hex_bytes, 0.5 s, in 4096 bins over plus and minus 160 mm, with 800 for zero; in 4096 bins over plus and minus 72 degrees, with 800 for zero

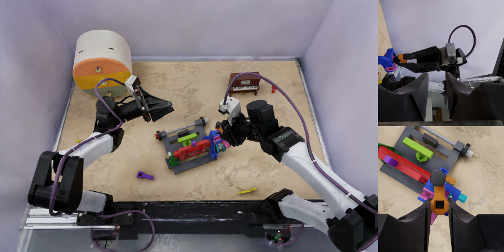R 128 775 406, -62 61 49, 62 -1 79, 23. L -65 681 456, 92 -9 39, -9 -100 -2, 25. Camera 966, 0 87 49, 100 0 0

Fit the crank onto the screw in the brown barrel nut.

7DC7F77FF80080080094A800800800800800800B51
